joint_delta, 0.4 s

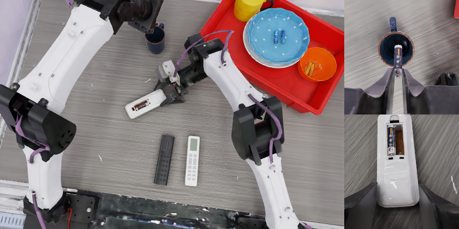R joints 29 157 133 -71 -70 -97, 365 66 20, -49 80 -34, 85 52 0, 49. L joints -20 132 130 -50 3 3, 529 107 163, 55 -26 -79, -41 -91 2, 9. Camera 145 1 756, 22 2 -98, 13 -99 0

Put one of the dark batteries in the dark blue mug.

R499500505489516503486 L494553571455469471491
